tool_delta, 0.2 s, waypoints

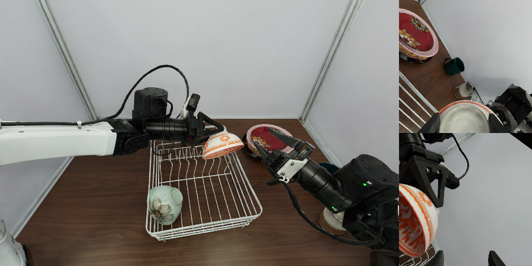R 156 285 324, -64 -22 73, 53 -82 22, 43. L 45 316 392, 96 21 20, 29 -83 -48, 48. Camera 582, 0 63 77, 100 0 0

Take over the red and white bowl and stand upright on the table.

R509505506495505501500 L523529489491512501456
